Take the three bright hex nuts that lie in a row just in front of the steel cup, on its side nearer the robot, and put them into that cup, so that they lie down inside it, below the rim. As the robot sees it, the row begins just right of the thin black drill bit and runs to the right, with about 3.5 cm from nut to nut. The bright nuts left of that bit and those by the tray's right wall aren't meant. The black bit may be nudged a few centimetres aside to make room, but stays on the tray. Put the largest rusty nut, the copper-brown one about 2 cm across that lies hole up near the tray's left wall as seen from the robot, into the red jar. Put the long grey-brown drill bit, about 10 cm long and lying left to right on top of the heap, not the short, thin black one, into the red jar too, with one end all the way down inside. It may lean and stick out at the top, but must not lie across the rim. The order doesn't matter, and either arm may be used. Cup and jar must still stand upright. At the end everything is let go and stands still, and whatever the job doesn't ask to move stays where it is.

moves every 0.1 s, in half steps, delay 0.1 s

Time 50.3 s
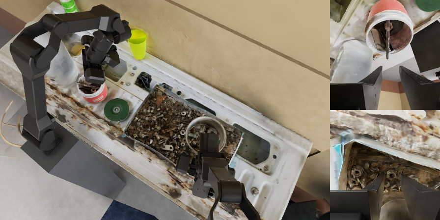C566 R534725293505599516404500529023 L427691373445582485522496403025

R501508502
R500506500498500501476
R500502500498500501476
R501500502500500500489
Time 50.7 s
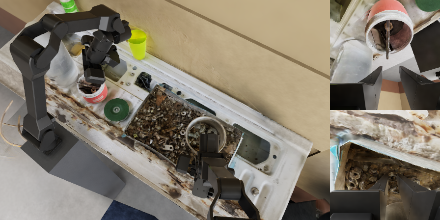C566 R534727293505599516404500529011 L427691373445582485522496403025

R500500500500500500490
R500500500500500500490
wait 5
R500492500
R500468504505500497490
R501436511514500496490
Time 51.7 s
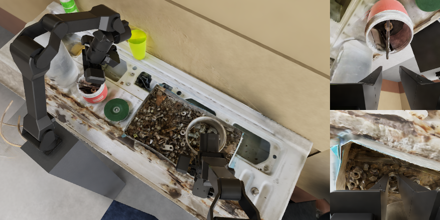C566 R534725293505599516404500529011 L427691373445582485522496403025

R501414506519500493490
R502402499519500493490
R501402493519500493490
R499410489520502495490
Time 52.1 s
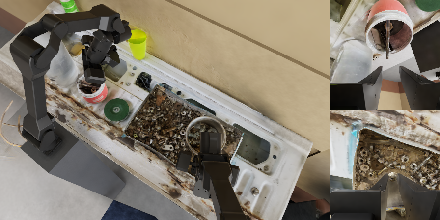C566 R534708294508596528404500529011 L427691373445582485522496403025

R500430487515502495490
R499458489510500498490
R500482496
R502496499
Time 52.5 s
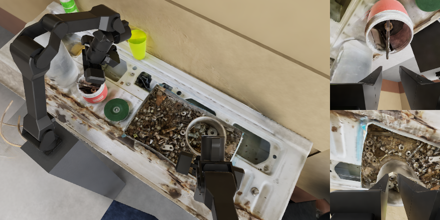C566 R534696292511593536404500530011 L427691373445582485522496403025

hold
hold
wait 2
R502498508
R504502529498506501490
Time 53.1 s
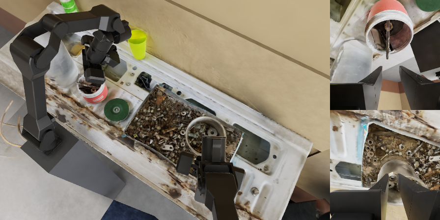C566 R534696292511592536404500530011 L427691373445582485522496403025

R511504557496510502490
R516514578496514502490
R522526591495516503490
R525538597495518503490
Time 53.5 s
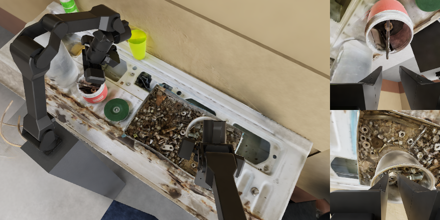C566 R536698303512594533407500536011 L427691373445582485522496403025

R525548592495518503490
R523552580495516503490
R519548562496512502490
R515532537498508501490
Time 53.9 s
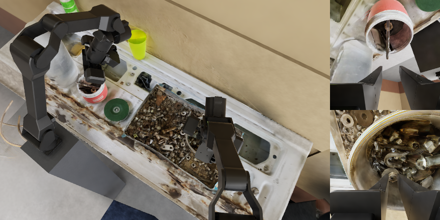C566 R541708320514595528411500546011 L427691373445582485522496403025

R507512515
R502502504
hold
hold
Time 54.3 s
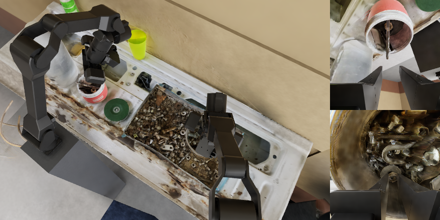C566 R542711323514595527412500548011 L427691373445582485522496403025

hold
R500500500500500500514
R500500500500500500514
R500500500500500500513
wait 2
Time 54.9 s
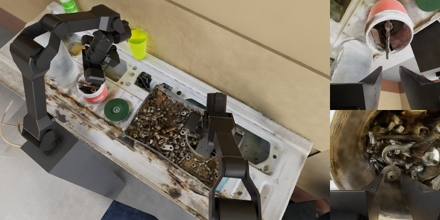C566 R542711323514595527412500548025 L427691373445582485522496403025

hold
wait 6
R496490491500498500500
R477468464497490499500
R459446429497482499500
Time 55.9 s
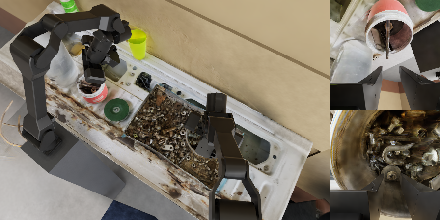C566 R541709322514595527412500547024 L427691373445582485522496403025

R449438404498476501500
R451448393498476501500
R460462404498478501500
R475480432498486501500
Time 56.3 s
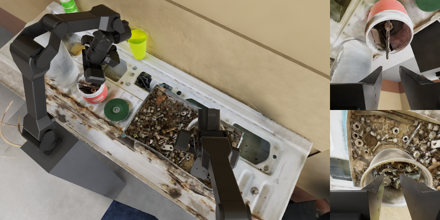C566 R532698304510596528406500534024 L427691373445582485522496403025

R491492471500494500500
R497498495
hold
hold
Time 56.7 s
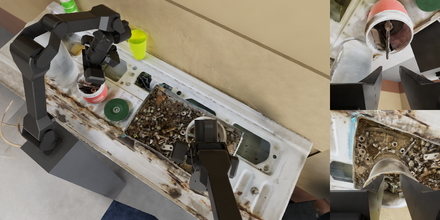C566 R530696298509596528404500529024 L427691373445582485522496403025

hold
R496514502
R490548502
R482586499498500501500
R476604491
